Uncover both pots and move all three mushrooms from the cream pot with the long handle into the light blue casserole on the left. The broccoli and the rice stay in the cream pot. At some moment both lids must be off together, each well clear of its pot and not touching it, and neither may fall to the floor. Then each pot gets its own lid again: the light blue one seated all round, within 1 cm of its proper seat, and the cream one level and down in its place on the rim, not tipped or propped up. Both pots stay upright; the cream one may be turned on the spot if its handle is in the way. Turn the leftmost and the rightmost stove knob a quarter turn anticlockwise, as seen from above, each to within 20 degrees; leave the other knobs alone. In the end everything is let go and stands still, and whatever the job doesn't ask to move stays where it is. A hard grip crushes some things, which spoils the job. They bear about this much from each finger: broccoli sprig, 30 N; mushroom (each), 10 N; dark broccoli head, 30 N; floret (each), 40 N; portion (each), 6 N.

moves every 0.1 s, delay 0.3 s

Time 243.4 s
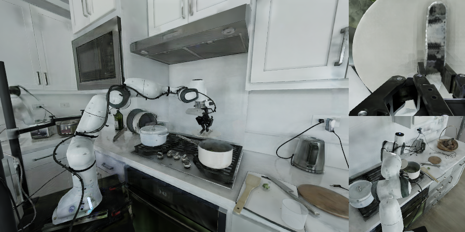C510 R558563465521597515439501579023e426506432

R511498439
R508506459
R506514476
R504512492
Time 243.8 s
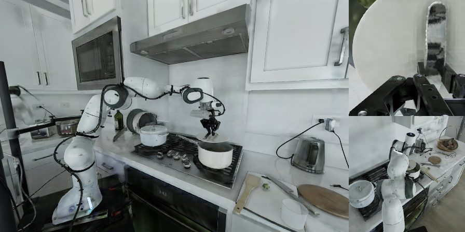C510 R562563444521597515439500579023e427506427

R505506501
R507498502
R507494502
R507492502
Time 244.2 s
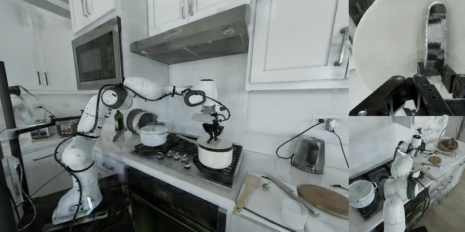C510 R562569437518597516439499579023e428506425

R506493501
R505494501
R504496500
R502499500
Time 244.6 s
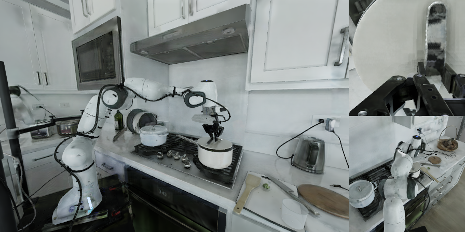C510 R562568438520597516439499579023e428506425

R501501499
R501502499
R501502499
hold
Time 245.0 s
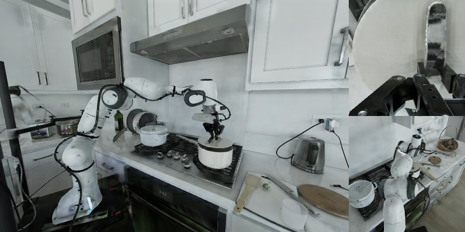C510 R563567438521597516439500579023e429506425

hold
hold
hold
R498499500
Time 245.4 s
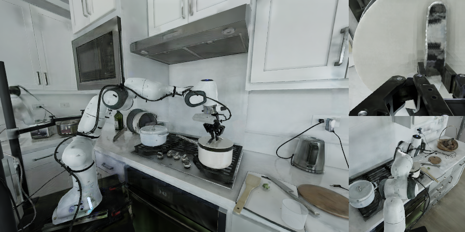C510 R564567438520597516439500579023e429507425

R498499500
R498500500
R496504499
R495508498
R495511498
R496513498
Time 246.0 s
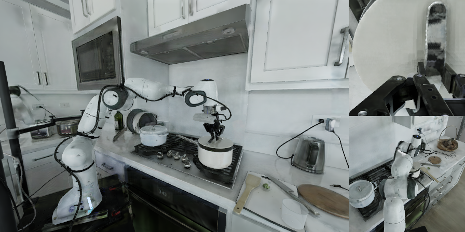C510 R564567438520597516439500579023e429507425

R497514498
R498513499
R500510499
R500507500
R500504500
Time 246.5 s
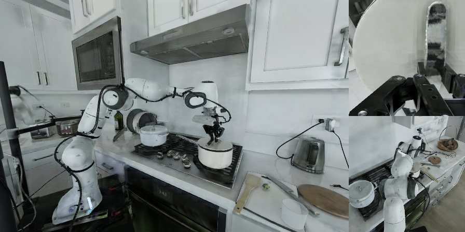C510 R562570438519597516439499579023e429507425

R500503500
R500503500
R500503500
R499503500
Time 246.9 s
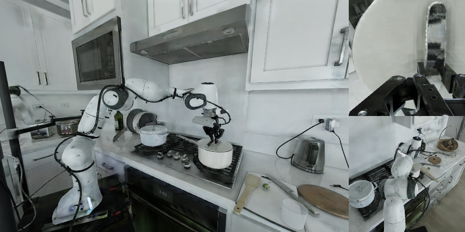C510 R562571438518597516439499579023e429507425

R497502500
R496502501
R496501501
R496501501
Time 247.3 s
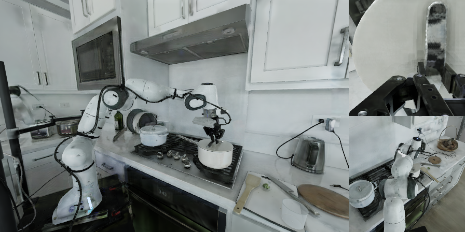C510 R564572437520597516439500579023e429507425

R497501501
R497501501
R498501501
R498502501
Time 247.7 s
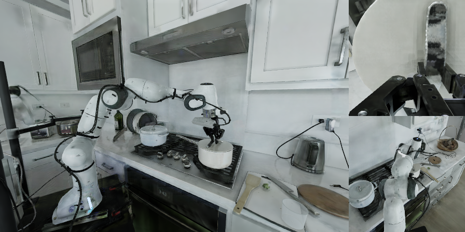C510 R563572437521596516439500579023e428506424

R498502501
R498502501
R498502501
R499502501
R499502500
R499502500
R499502500
R499502500
R498499500499500501534
R498495499499500501534
R495483497499500501534
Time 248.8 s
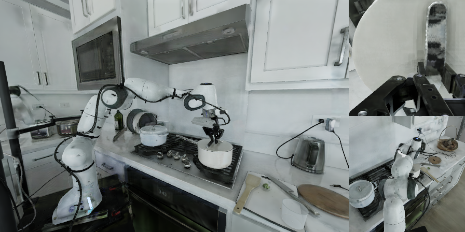C510 R563572437521596516439500579023e428506424

R494470493499501500527
R491457488499501499518
R489448484499502499509
R482446482
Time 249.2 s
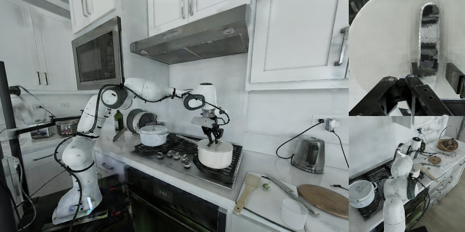C510 R561571439519597517438499578043e427505424

R477448481498502499500
R472452480497503499500
R467456481497503499500
R475470485498503500500
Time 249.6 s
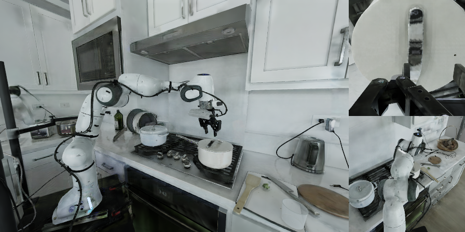C510 R555557437519596518437498578056e421501422

R485483488498503500500
R495493490498503500500
R502499490497504499500
R504499491497504499500
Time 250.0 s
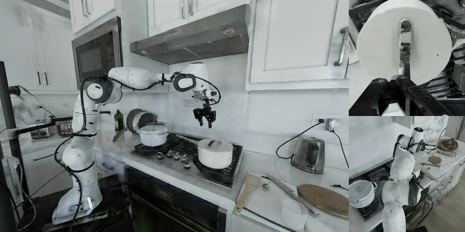C510 R547547434519596518437498577056e415497420

R505497491497504499500
R506495493498503498500
R506495495
R505495497
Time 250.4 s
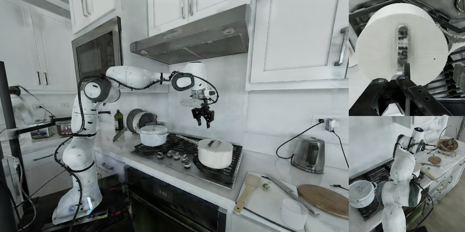C510 R545547433518597517438498578056e413496419

R504496499
R503498500
R502499501
hold
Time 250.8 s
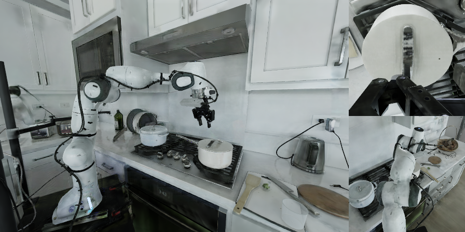C510 R546546432520597516439500579056e413496419

hold
hold
hold
hold
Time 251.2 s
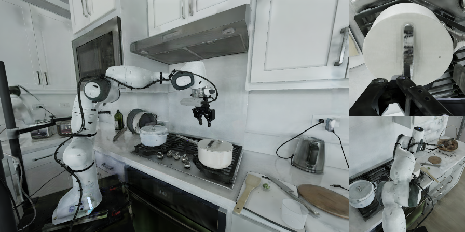C510 R547545432521597516439500579056e413496419

hold
hold
hold
hold
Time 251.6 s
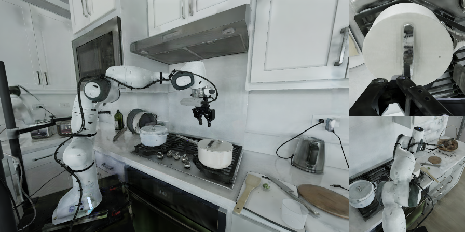C510 R547545432521597516439500579056e413496419

hold
hold
hold
hold
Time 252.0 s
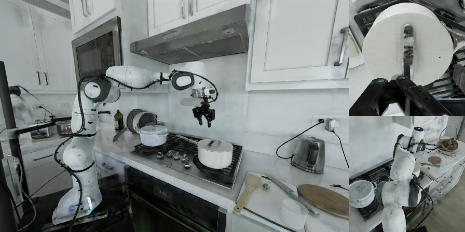C510 R547545432520597516439500579056e413496419

hold
hold
hold
